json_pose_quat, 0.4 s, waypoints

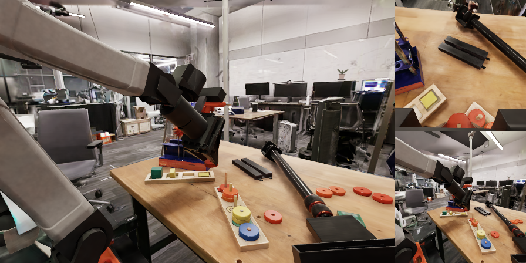R 323 41 94, 76 9 -64, 13 -99 2, 32. Camera -11 -314 276, 63 75 -21, 76 -64 -3
{"arm": {"position": [0.323, 0.041, 0.094], "rotation": [0.020, -0.903, -0.063, -0.425], "gripper": 0.032}}

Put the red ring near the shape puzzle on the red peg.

{"arm": {"position": [0.328, 0.003, 0.107], "rotation": [-0.021, -0.915, -0.072, -0.396], "gripper": 0.000}}
